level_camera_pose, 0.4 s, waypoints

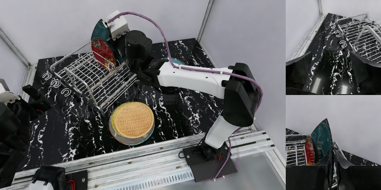R -103 367 528, -48 -10 87, 86 -27 44, 5. L -386 435 277, -45 15 88, 88 -10 47, 87. Camera 716, 0 82 57, 100 0 0
R474592382452490587586473544005 L403609319455515588588490547087

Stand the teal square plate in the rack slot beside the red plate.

R475599382453499588584468544000
